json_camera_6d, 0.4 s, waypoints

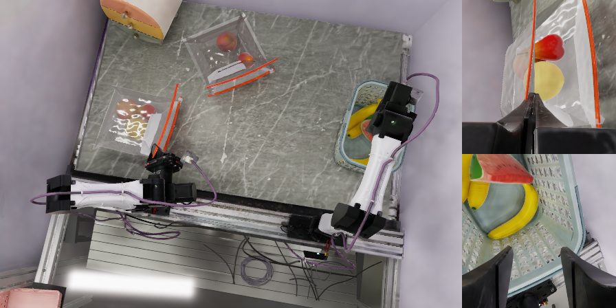R 460 -59 1159, 48 -5 88, 78 48 -40, 51. L -237 -22 1252, -3 -89 46, 54 38 75, 2. Camera 1371, 0 -20 -98
{"right": {"position": [0.460, -0.059, 1.159], "rotation": [0.402, -0.876, -0.265, 0.782, 0.479, -0.400], "gripper": 0.051}, "left": {"position": [-0.237, -0.022, 1.252], "rotation": [0.840, -0.272, -0.469, 0.542, 0.376, 0.752], "gripper": 0.002}}

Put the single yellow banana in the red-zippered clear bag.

{"right": {"position": [0.460, -0.059, 1.159], "rotation": [0.402, -0.877, -0.264, 0.782, 0.479, -0.400], "gripper": 0.050}, "left": {"position": [-0.248, -0.017, 1.264], "rotation": [0.852, -0.282, -0.441, 0.521, 0.384, 0.762], "gripper": 0.040}}
